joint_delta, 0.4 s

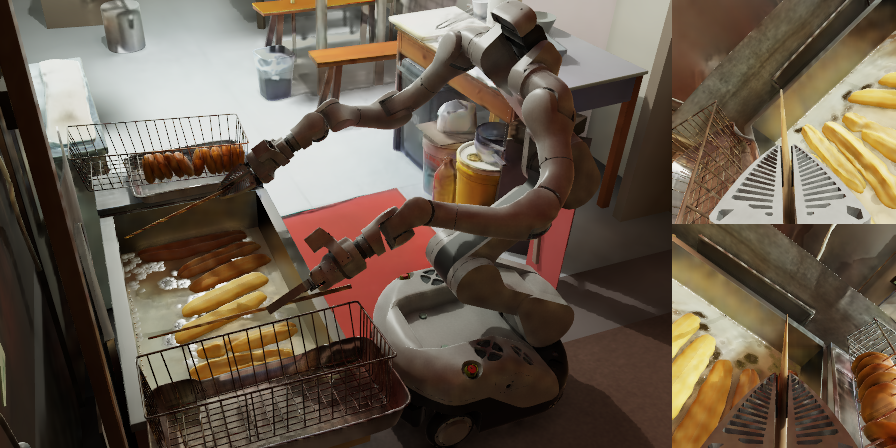R joints -25 -27 -24 -101 2 -57 4, 775 -231 92, 87 0 -49, 28 -82 49, 12. L joints 17 54 39 -99 -26 43 2, 775 320 99, 88 -2 -48, -34 -73 -59, 12. Base. Camera 1060 1521 1173, -28 -77 -56, -94 34 0

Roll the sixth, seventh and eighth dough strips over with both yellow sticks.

R446649600614505651317488 L563376456643493353654488 B500500500
